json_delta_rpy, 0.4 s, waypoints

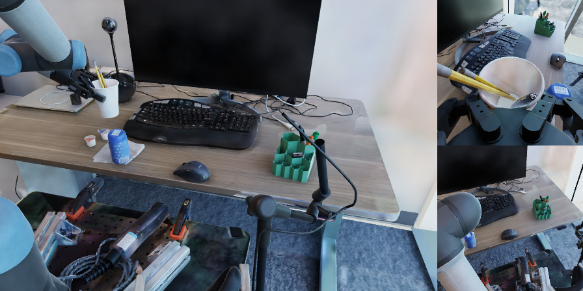R 630 256 175, 35 -73 -59, -91 -42 0, 79. Camera -167 -359 561, 82 24 -53, 28 -96 0

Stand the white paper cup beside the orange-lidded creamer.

{"arm": {"position": {"x": -37.2, "y": 142.9, "z": -64.1}, "rotation": {"roll": -1.8, "pitch": -0.1, "yaw": -0.3}}}
